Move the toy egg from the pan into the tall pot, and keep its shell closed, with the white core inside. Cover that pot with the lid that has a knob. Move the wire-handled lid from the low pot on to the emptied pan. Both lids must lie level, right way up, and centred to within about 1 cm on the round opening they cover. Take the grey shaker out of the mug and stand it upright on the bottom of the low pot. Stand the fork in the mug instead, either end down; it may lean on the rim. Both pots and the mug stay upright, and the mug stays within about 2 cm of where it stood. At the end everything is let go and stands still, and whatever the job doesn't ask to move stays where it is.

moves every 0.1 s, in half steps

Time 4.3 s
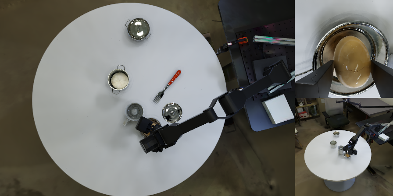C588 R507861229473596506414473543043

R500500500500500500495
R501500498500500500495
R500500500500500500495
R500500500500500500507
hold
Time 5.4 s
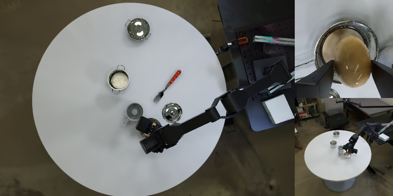C588 R507853229473596505415473545039

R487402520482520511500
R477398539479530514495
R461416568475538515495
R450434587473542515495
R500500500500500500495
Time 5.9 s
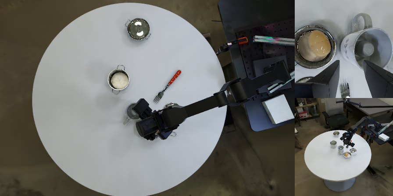C588 R499834242462593497433475570025

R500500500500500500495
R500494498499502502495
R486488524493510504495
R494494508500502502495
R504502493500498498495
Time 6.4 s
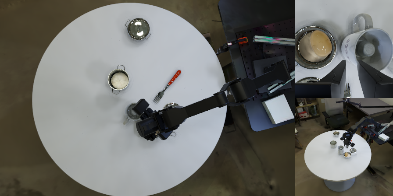C588 R500834241463593497432475569011

R500498500500500500495
R499498502500500500495
R500500500500500500495
hold
hold
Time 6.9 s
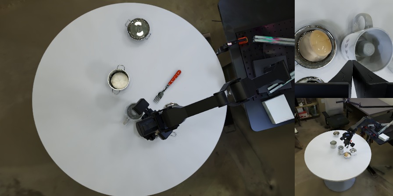C588 R500834241463593497432475569000

hold
hold
R502506493504494501540
R508514483509488502540
R517528471516478500540
R524542463521472501524
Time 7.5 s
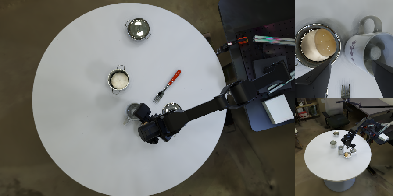C588 R502838237462593500426470560054

R522554457527464501510
R520564456533460502500
R506564474531466500500
R493558487527472499500
R487542499515486500500
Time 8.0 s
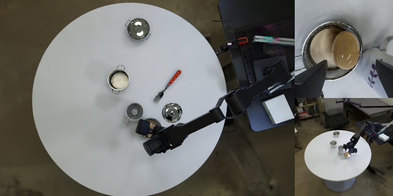C588 R504852230461591511413459528059

R488530501506494500500
R492512502
hold
hold
hold
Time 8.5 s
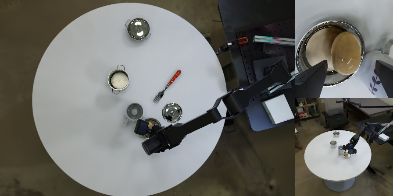C588 R503855230461591512413459527059

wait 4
R500510498502498500495
R498520499502496500495
R496522499501496498500
R498520499
R496516499
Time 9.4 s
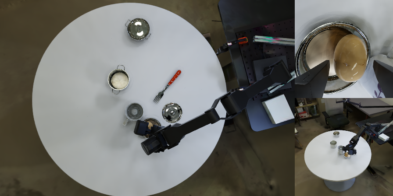C588 R503859230462592512412460524054

R494514500
R494516501
R494512500
R496508499500498500495
R500504498500498500495
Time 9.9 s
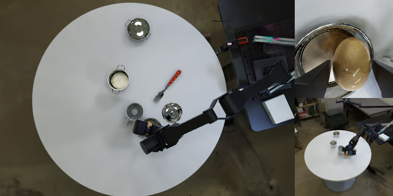C588 R501862230462592512412460524049

R500502500500500500495
R500502500500500500495
R500500500500500500495
R500500500500500500495
R500500500500500500495
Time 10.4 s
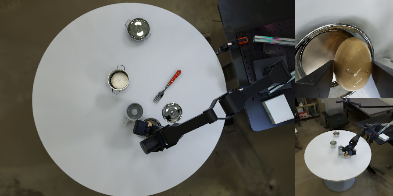C588 R502862230462592512412460524043

R498500500500500500495
R500500500500500500507
hold
hold
hold
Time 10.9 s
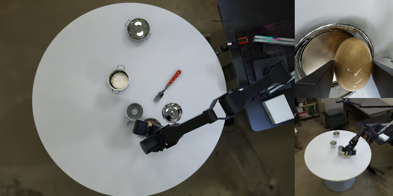C588 R501862230462592512412460524042

hold
R500484500
R500466500
R498438500495506503500
R498418500489510505500
R495402514479520507500
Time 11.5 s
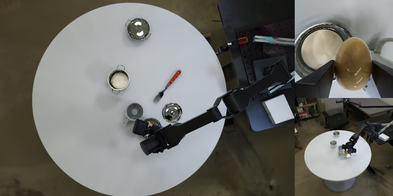C588 R501849230460591509414459530042

R488394526471530509500
R473408556466540511500
R462420578464546511500
R453454599465548509500
R447474608467548508500
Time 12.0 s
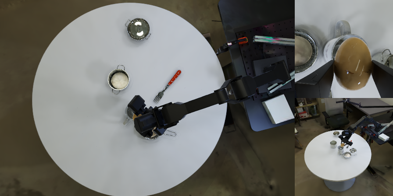C588 R492829248453588499436466569042

R446496611469546510500
R444506613471544509500
R443516609473542509500
R445522601471540509500
R451530583474534511500
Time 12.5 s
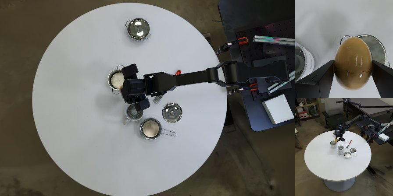C588 R479833275445583498470482594042

R456536571476528510500
R463546551478522510500
R467556539479520507500
R474560521483514506500
R481554507487508505500
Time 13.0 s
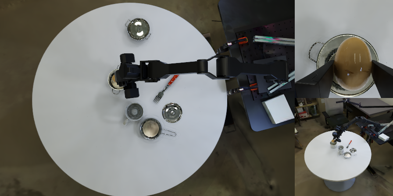C588 R471846285438578495487497599042

R485546500492504502500
R485536498
R487528497
R487526497
R492516500
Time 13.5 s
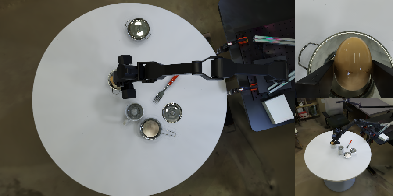C588 R468854285438578493488499599042

R498506500
hold
hold
hold
R501500498500500500514
R500500500500500500507
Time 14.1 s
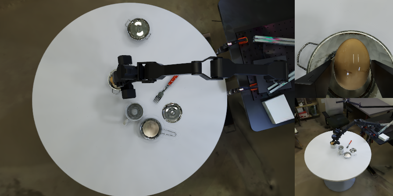C588 R468854285438578493488499599050

hold
R502504501500500500495
R502502500500500500505
hold
hold
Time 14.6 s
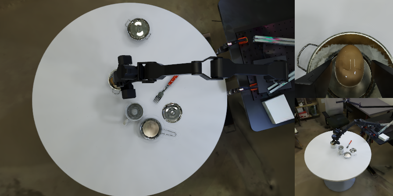C588 R468854285438578493488499599048

hold
hold
R506486500
R509468504
R522444498
R534430495
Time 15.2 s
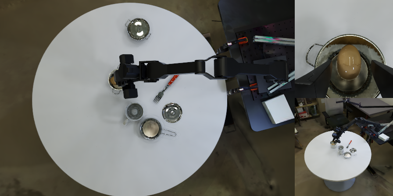C588 R471847285438578493488499599048

R569450470500498500500
R594474449500494500500
R612502436501490498485
R615512434501488496485
R615516432501488498495
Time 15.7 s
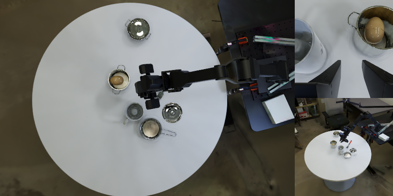C588 R495842271439579489481499598030

R614518430500486498507
R612520430500484498500
R614522430500484498500
R605528436502484500500
R598532440500484500500
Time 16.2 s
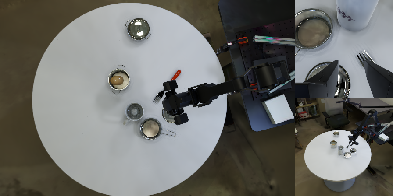C588 R523847254442579481468499595032

R577544454500486498500
R559554462501488498500
R530550482
R511542495
R500520500
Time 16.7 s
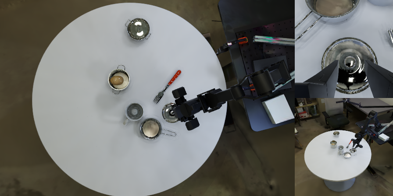C588 R533858248444580478462499592032

R500506500
hold
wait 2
R493506498
R489516497
R489520497
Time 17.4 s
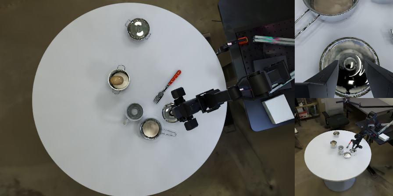C588 R531860248444580478462499592032

R491522496
R495518497
R498514499
R498508500500500500495
R498502499500500500495
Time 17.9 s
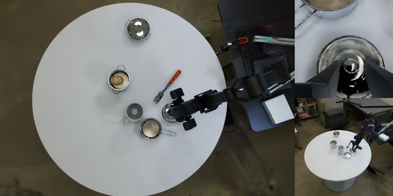C588 R531864247444580478462499592027

R500502500500502500490
R500500500500500500490
R500500500500500500490
R500500500500500500494
R500502500500500500495
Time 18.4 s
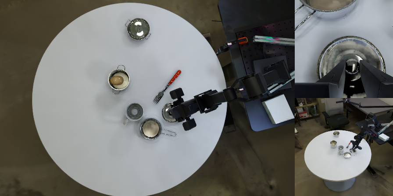C588 R530864247444580478462499593015

R500500500500500500495
R500500500500500500505
R500484500
R500468502
R497438503
R493418504500502500500
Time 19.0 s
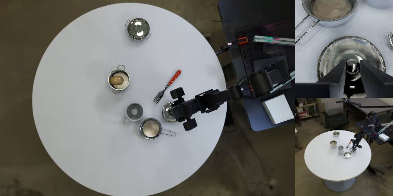C588 R530856248444580478463499593015

R473408517500508500500
R455410528500512500500
R429424545499516502500
R413438555499518502500
R400456563500520500500
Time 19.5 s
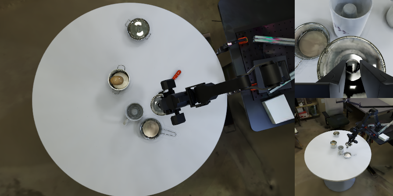C588 R514837257442580485474499597015

R395468566500520500500
R391478567500518502500
R393482566500518502500
R392486569500516500500
R393490566498516500500
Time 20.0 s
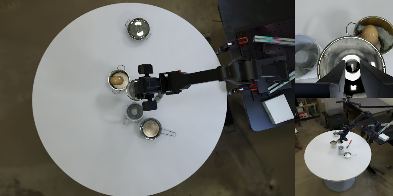C588 R488834274440580494489499599015

R406502561500514502500
R418508550500510502500
R433524536500506500500
R444536531500506500500
R465540517
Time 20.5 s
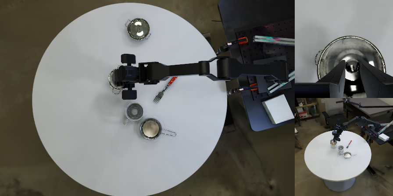C588 R471840284440580499497499600015

R485540506
R494530501
R496524501
R498508499
hold
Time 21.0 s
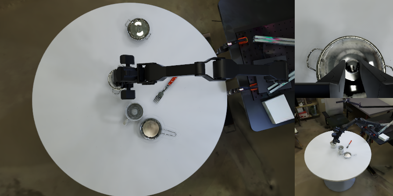C588 R470847285440580499497499600015

hold
hold
R499498502500500502514
R498498500499500502514
R500500498500500500509
hold
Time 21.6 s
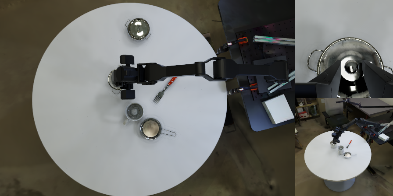C588 R469846285440580499497499600027

hold
hold
hold
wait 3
R506486500
R509468504
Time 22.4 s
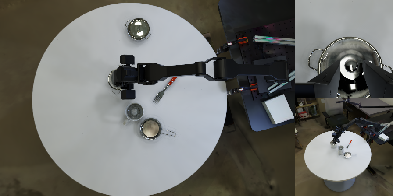C588 R470845285440580499497499600027

R520458522497514497500
R529450540497528495500
R541466578496546493500
R544480607496554493500
R548498622496558493500
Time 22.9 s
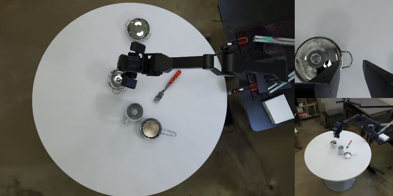C588 R478836302446583516529501596027

R548504624496558493500
R546508624497558495500
R546510624497560497500
R542518617500558498500
R540522608500554498500
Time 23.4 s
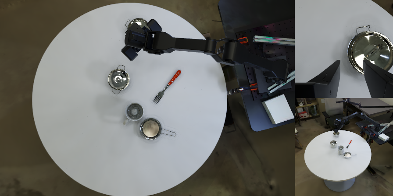C588 R490838332463585538572500569027

R531538581500546498500
R522546562502540500500
R510546531502524500500
R501536510500508500500
R500520498
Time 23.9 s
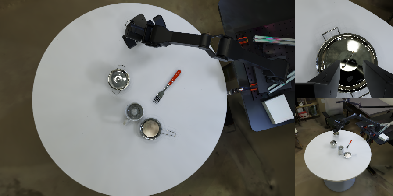C588 R494848342473585546586499551027

R500506498
hold
hold
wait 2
R495510505500498500495
R494520510500498500495
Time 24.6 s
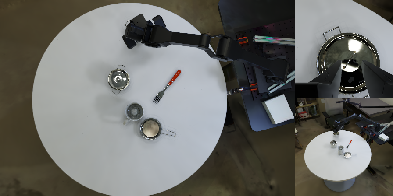C588 R493849342473585546586499552022

R494526510
R496524507500498500500
R496520507
R498520507
R499510504500500500494
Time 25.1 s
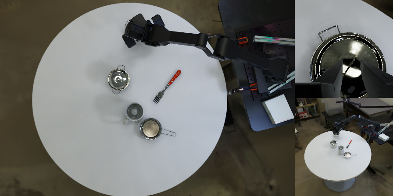C588 R493855344472585546585500552020

R498504500500500500494
R498498499500500500490
R500500500500500500492
R500500500500500500495
hold
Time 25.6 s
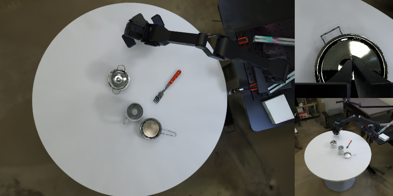C588 R492855344472585546585500552001

hold
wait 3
R500488498
R501478498
R502468491500496500500
R501458487500492500500
